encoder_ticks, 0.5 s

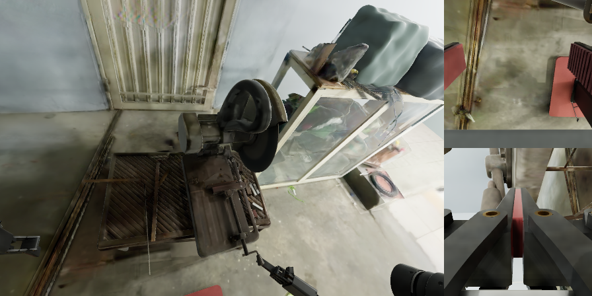R joints -151 99 93 -94 150 68 -64, 204 -286 36, 74 67 -7, -5 -5 -100, 0. L joints 50 71 -95 -113 -48 142 -51, 374 469 178, 0 1 -100, 2 -100 -1, 86. Camera 185 111 864, 56 -35 -75, -26 -93 25
325,3179,3101,981,3752,2820,1320,0,2621,2854,971,765,1499,3665,1472,86

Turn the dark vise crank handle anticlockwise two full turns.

283,3173,3098,909,3749,2800,1339,0,2621,2854,971,765,1499,3665,1472,86
